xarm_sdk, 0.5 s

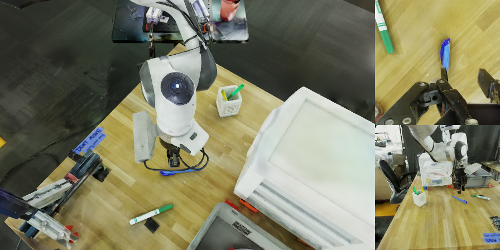R 746 -10 101, 5 -10 -99, -99 -13 -4, 40. Camera 1053 33 906, -46 1 -89, 0 100 1
arm.set_servo_cartesian([746.1, -10.2, 101.5, -177.8, -5.9, -82.7])
arm.set_gripper_position(409)

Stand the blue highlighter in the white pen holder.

arm.set_servo_cartesian([765.3, -19.1, 82.3, -180.0, -1.0, -83.2])
arm.set_gripper_position(407)
